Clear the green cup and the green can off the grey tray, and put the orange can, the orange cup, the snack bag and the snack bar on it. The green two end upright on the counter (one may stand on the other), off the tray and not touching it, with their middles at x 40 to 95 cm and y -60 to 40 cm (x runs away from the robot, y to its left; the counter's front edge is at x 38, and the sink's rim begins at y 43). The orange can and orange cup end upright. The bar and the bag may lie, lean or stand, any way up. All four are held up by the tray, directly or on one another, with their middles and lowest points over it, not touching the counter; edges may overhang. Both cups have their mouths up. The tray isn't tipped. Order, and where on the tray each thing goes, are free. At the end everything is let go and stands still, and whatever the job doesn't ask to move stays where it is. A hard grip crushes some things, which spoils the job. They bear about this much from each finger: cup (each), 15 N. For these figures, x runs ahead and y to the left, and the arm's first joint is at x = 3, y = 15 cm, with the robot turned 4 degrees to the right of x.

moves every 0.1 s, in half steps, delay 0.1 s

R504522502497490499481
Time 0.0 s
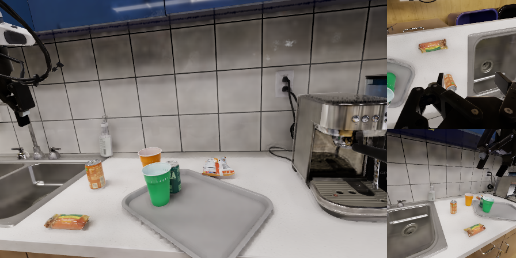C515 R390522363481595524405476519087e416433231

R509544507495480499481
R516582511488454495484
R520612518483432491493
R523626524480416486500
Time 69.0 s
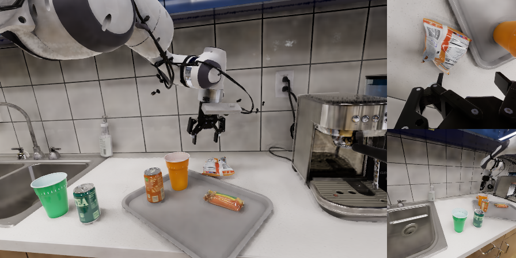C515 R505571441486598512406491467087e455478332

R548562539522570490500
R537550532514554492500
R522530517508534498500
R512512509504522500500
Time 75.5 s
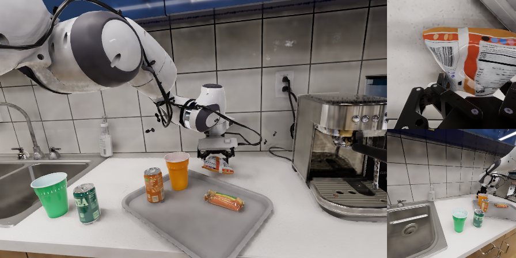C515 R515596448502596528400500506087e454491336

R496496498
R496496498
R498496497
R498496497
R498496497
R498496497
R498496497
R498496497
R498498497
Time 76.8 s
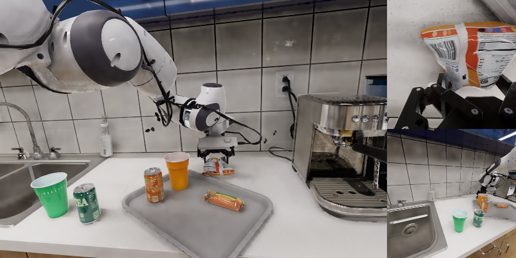C515 R515595449502596528400500506087e454491336

R497502495498500501460
R498500497498500501460
R498500497498500501460
R498502497498500501460
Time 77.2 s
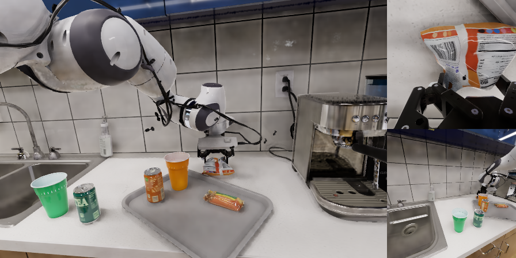C515 R515595448502596528400500506085e454490336

R499502498498500501460
hold
hold
hold
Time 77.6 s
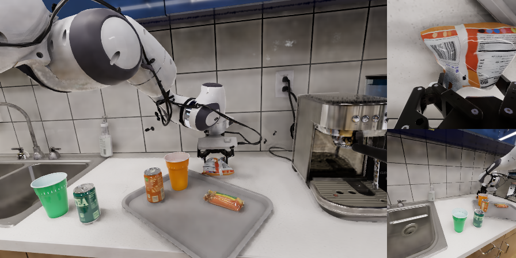C515 R515595448502596527400500506085e454490336

hold
R502478499
R502456499500498500490
R502424476500490500490
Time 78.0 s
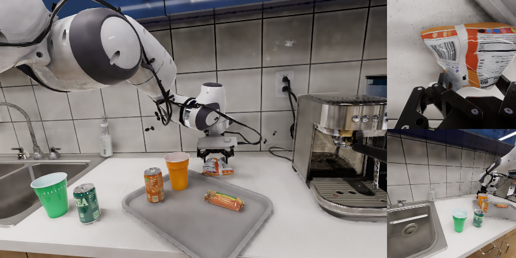C515 R514595448501596527400499506085e454489336

R504398451500482500490
R506408395499470498490
R503426350500460500490
R487452315500452500490
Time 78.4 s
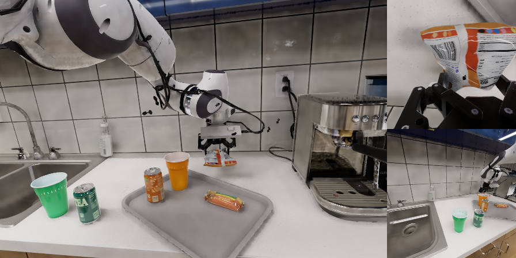C515 R517582439499597526400500495085e455476330

R472466301503446501490
R454472302506444499490
R441472308508442498490
R434468312509442495490
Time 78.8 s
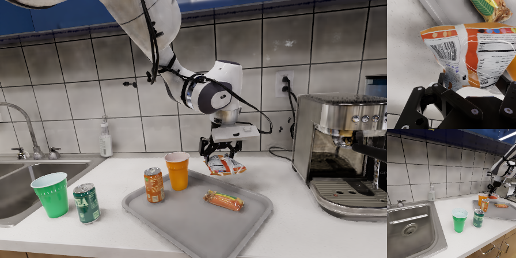C515 R513580411488597523405496469085e457457316

R434466316509442495490
R435468325509446492490
R439470332509448492490
R449504361511456491490
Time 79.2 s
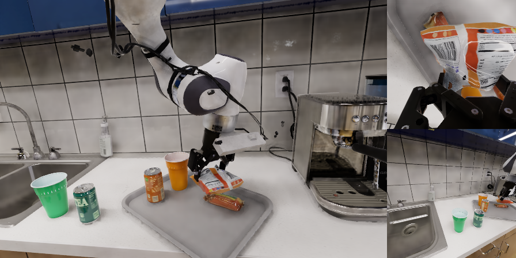C515 R503578386481596519416494446084e454445303

R460536389511462491490
R480564435510472489490
R499582470508478490490
R514572501508486490490
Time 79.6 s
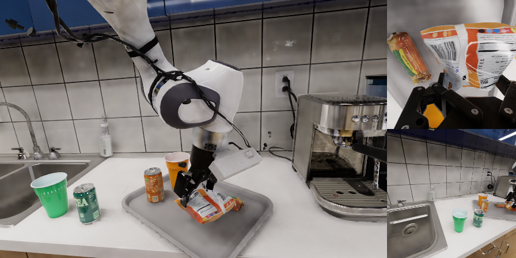C515 R494584367477596516428494431084e451439296

R526562520511494491490
R531540528511498491490
R534522531509500492490
R536506530509500492490
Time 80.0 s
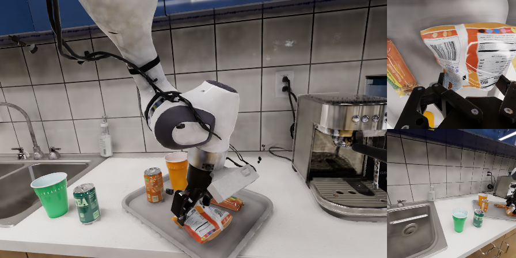C515 R492593364477596515431494427084e455442298

R537500532509500492490
R538498533511500491490
R538498533509500492490
R531500528509500495490
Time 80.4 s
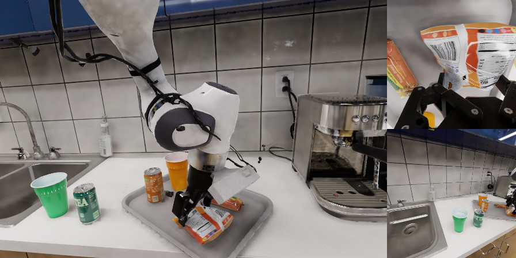C515 R494593366479596516432497427084e455443299

R520504518505500497490
R511506510
R502506503
hold
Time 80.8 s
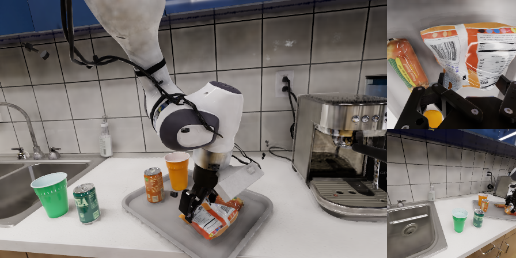C515 R497593368480596519432500427084e457444299

hold
R499496498
R499496498
R499496498
R499496498
R498496497
R498496497
R498496497
R498496497
R498496497
R498496497
R498496497
R498496497
R498498497
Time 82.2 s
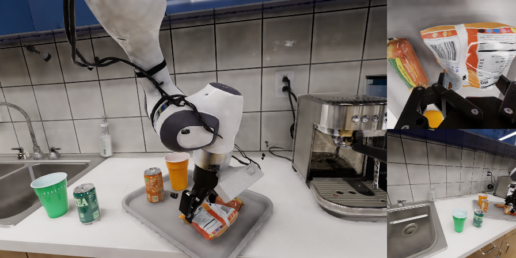C515 R497593369480596519432500427084e457444299

R498498497
R498500497
hold
R499500498500500500514
hold
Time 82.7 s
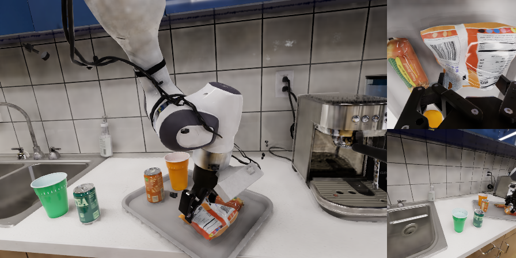C515 R496593368480596519432500427084e457444299

R499498498
hold
R500480500
R500460500
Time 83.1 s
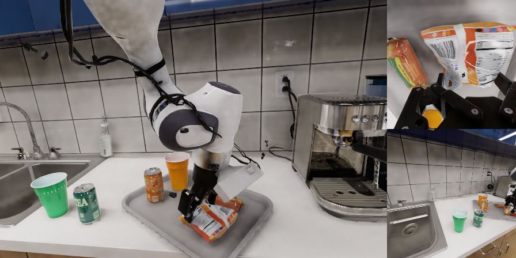C515 R496593368480596519432500427087e456443299

R500420496497500499500
R495386491
R492354475490502494500
R490336459485502490500
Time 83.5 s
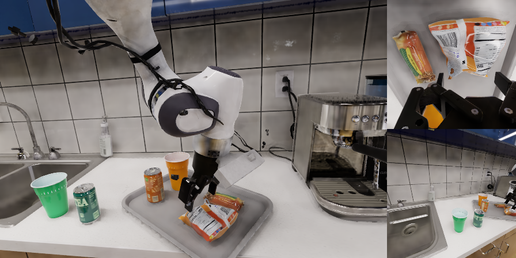C515 R497580369481596520432502427087e449438294

R488338447482502485500
R485346442480502486500
R485378446483502487500
R489404453485502490500
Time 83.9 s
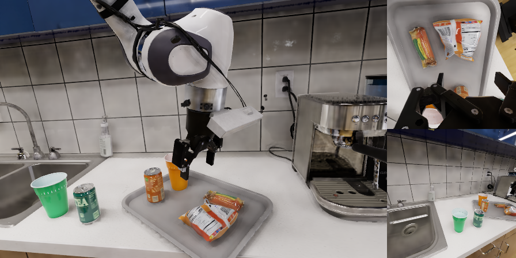C515 R497559365486598515432502427087e436430285

R491446466490502494500
R498478476491502496500
R500498484492502498500
R503506489493500500500
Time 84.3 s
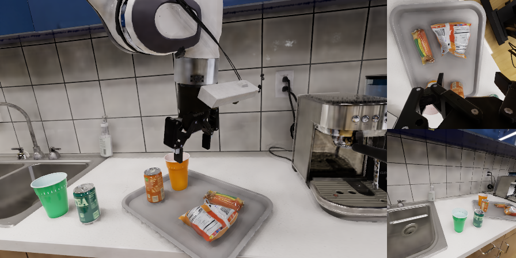C515 R495549360490599513431502427087e428427278

R503504494493500500500
R506502494493500500500
R505502497493500500500
R504500502
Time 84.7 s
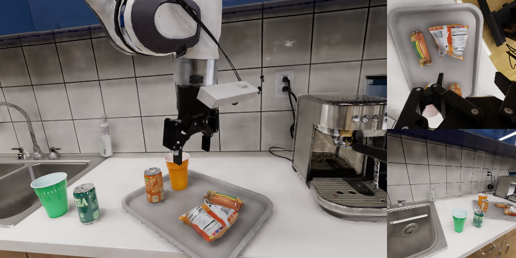C515 R495550359490599510432501427087e428427278

R506500506
R506500506
R506502506
R505504504
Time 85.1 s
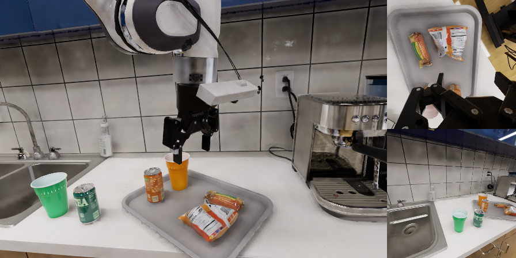C515 R495549359490599509432500427087e428427278

R502504503
hold
hold
hold
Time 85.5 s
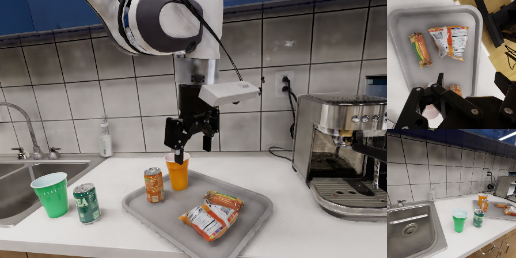C515 R496550360489599509432499427087e429427279

hold
hold
hold
hold
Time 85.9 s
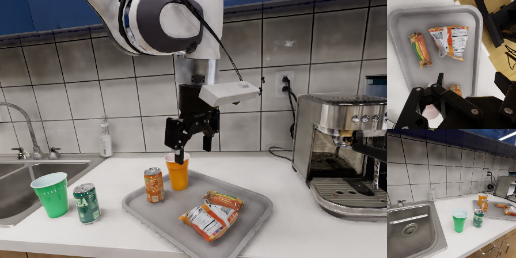C515 R496550360489599509432499427087e429427279

hold
hold
hold
hold
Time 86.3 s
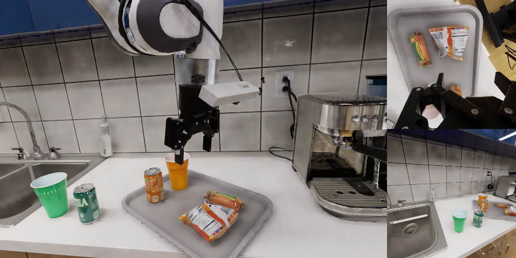C515 R496550360489599509432499427087e429427279

hold
hold
hold
hold
